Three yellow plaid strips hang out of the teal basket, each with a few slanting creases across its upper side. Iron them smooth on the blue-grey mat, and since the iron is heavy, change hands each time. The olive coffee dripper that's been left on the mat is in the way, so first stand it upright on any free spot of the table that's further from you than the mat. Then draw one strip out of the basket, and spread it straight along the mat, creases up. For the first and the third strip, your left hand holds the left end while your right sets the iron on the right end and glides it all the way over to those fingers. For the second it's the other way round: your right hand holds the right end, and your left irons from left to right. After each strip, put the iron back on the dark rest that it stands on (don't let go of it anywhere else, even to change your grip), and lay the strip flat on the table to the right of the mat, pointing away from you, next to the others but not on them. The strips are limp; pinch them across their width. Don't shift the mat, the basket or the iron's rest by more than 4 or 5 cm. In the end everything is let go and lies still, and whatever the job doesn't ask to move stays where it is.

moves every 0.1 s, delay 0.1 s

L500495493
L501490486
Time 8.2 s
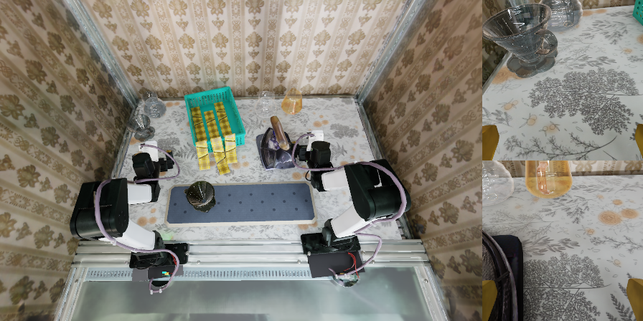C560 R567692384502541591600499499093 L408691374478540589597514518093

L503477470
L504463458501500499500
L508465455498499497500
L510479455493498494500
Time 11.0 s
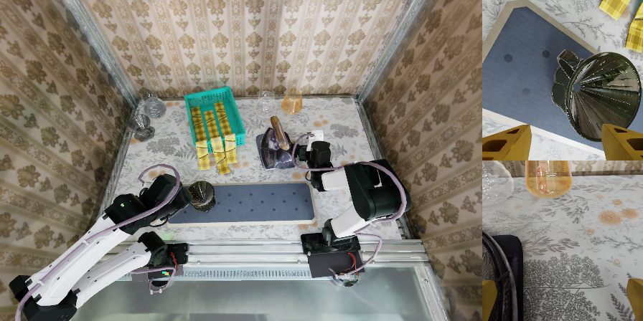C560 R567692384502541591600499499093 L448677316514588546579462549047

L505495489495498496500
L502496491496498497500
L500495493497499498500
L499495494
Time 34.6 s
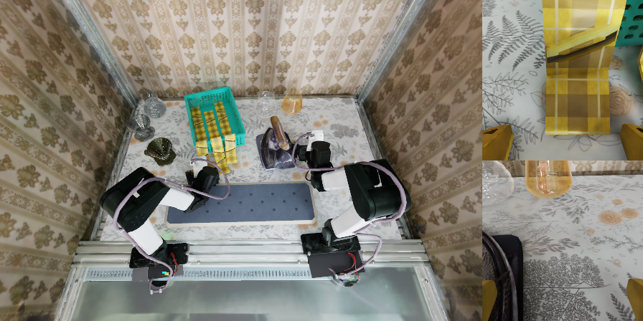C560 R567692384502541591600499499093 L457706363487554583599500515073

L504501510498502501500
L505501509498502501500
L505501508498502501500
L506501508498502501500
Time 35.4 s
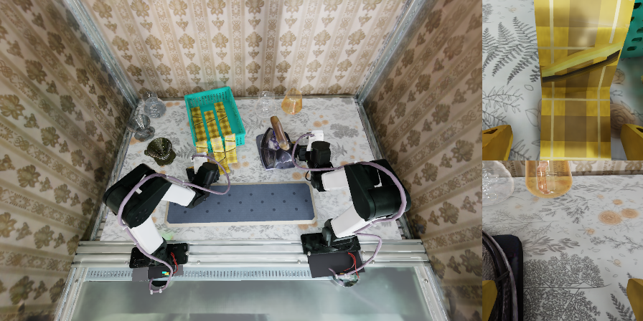C560 R567692384502541591600499499093 L457706366487554583599500516073

L504501503498502501500
L504501503498502501500
L504501503498502501500
L504501502
L504501501
L503501500
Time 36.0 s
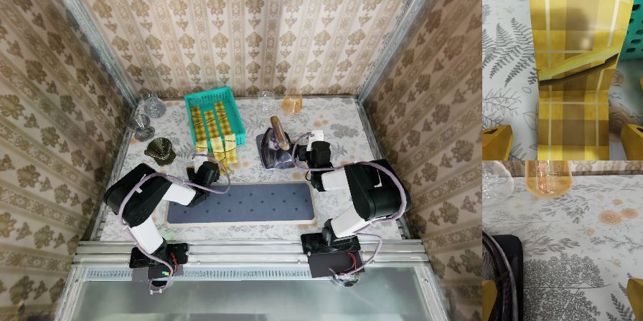C560 R567692384502541591600499499093 L457706367487554583599500515073

L502501500
L502501499
hold
hold
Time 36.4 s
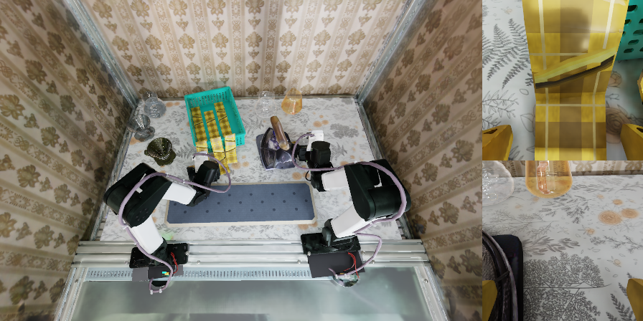C560 R567692384502541591600499499093 L458706367487555583599501515073

hold
L501500500500501500460
L501500500500501500460
L498500499500499500460
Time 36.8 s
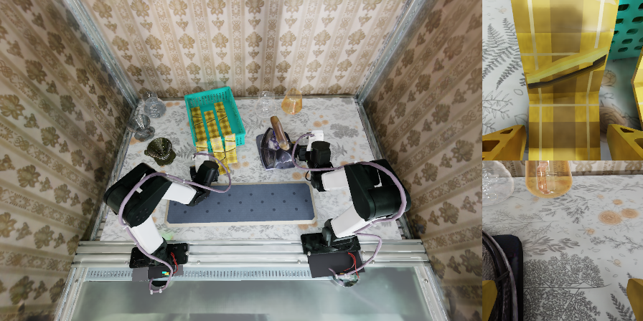C560 R567692384502541591600499499093 L459706367489555583599500513044

L497500498500498501460
L497500499500498501460
L497500499500498500460
L497500499
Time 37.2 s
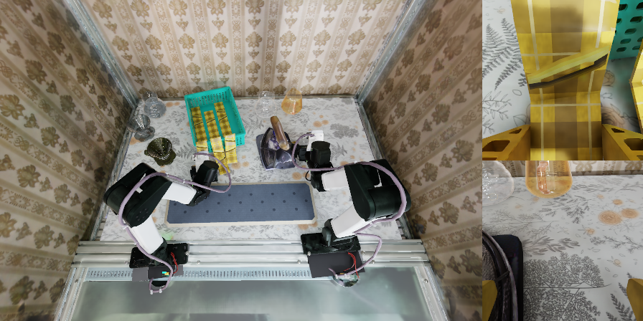C560 R567692384502541591600499499093 L459706367489555583599500513044

L497500499
L497500499
L496500499
L497500499
L497500499
L497500499
L497500499
L497491500501498500490
L497482502503498501490
L497460504505498501490
L497438507509498501490
L499418512514498500490
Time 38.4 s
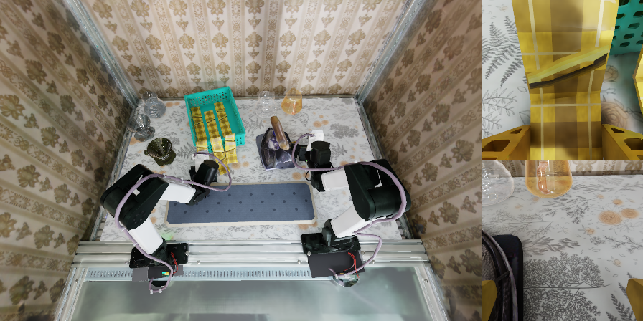C560 R567692384502541591600499499093 L458704366488559580599505512044

L501428514515497498490
L499427513516497498490
L497427509515496500490
L497412509517496500490
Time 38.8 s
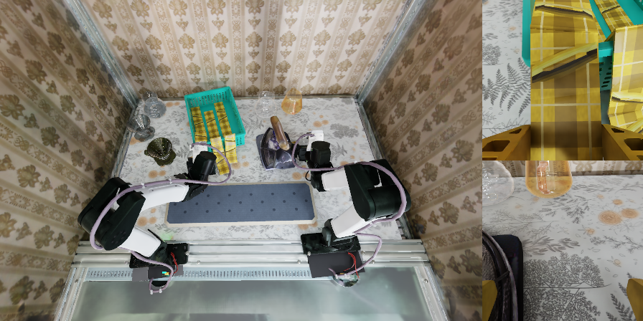C560 R567692384502541591600499499093 L458688368489554584599505510044

L499421509518496498490
L498420506518496498490
L497421501516496499490
L498408500518496498490
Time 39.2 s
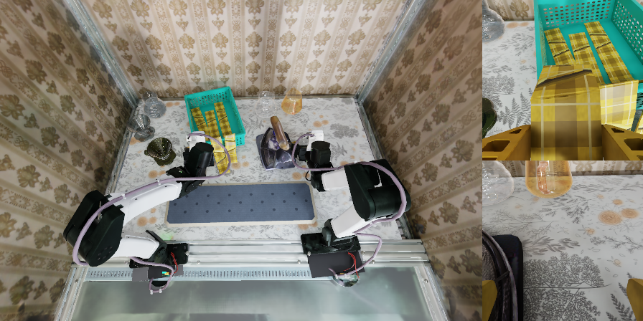C560 R567692384502541591600499499093 L459672369488547588599507510044

L498418501518496496490
L495418499518495496490
L494419497517496498490
L495407496519496498490
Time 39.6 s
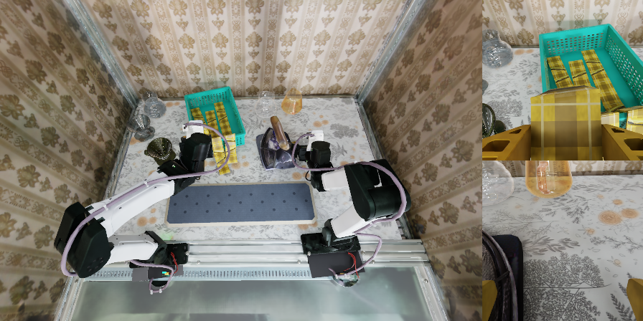C560 R567692384502541591600499499093 L460654370488539591599507510044

L494418496518496496490
L492416494518497495490
L491416493516499495490
L492427493515499495490
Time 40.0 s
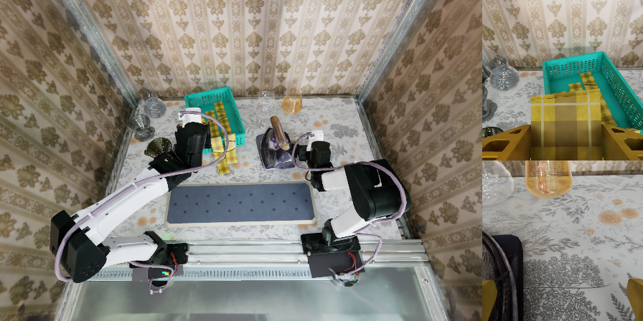C560 R567692384502541591600499499093 L461637370490532594599508508044

L493418491516502493490
L493414489516505494490
L495426491514505493490
L495419489515508492490
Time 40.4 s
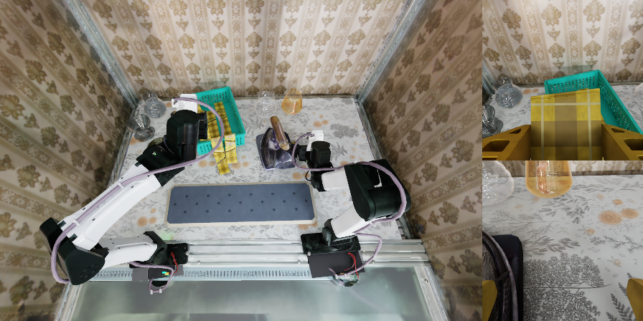C560 R567692384502541591600499499093 L462620369494525597600507504044

L495417488514512493490
L495428490513509493490
L496422488514512492490
L499422487513515493490
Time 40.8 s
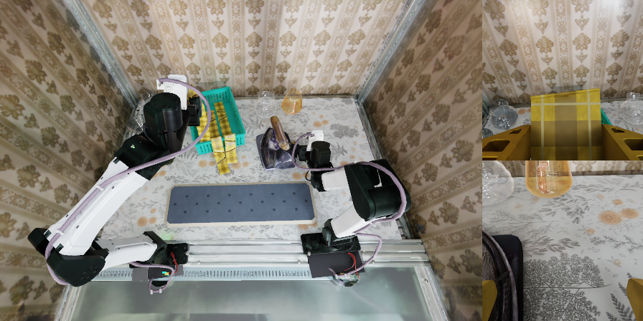C560 R567692384502541591600499499093 L462604368504521598600505495044

L498414487513516493490
L500413487514517493490
L503431489511516495490
L505446491509514496490
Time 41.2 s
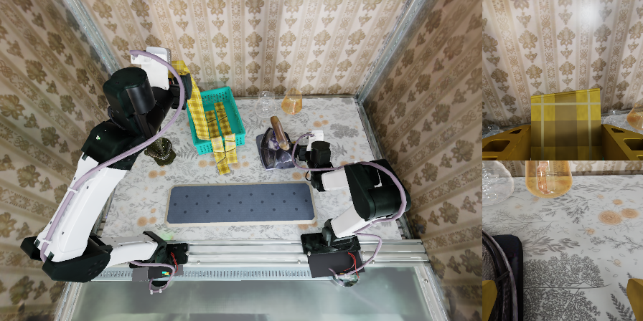C560 R567692384502541591600499499093 L460582366518513597598502481044

L505459492507511497490
L503465491508508496490
L500469491508505496490
L498471491509503495490
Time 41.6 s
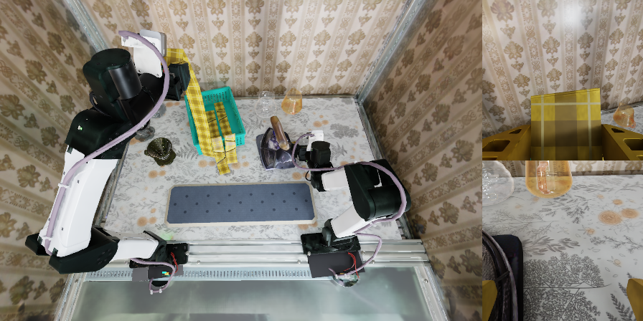C560 R567692384502541591600499499093 L462579366527515595596503472044

L497470493510501494490
L495470494511500494490
L495468494511500494490
L495468494511500494490
